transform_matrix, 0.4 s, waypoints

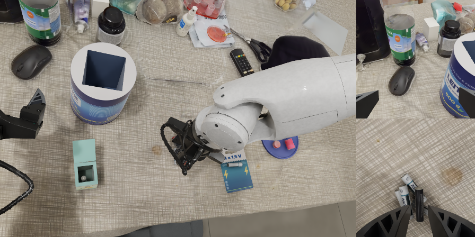R 288 -46 63, -1 0 -100, 63 78 0, 18. L 360 306 220, 78 -22 -59, -27 -96 0, 90. Camera 148 204 704, 30 -34 -89, -10 -94 32
right matrix: -0.780 0.626 -0.006 0.288 0.626 0.780 0.003 -0.046 0.006 -0.001 -1.000 0.063; gripper: 0.018
left matrix: 0.567 -0.274 0.777 0.360 -0.158 -0.962 -0.223 0.306 0.809 0.004 -0.588 0.220; gripper: 0.090

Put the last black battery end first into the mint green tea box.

right matrix: -0.792 0.611 -0.005 0.281 0.611 0.792 -0.001 -0.037 0.003 -0.004 -1.000 0.023; gripper: 0.017
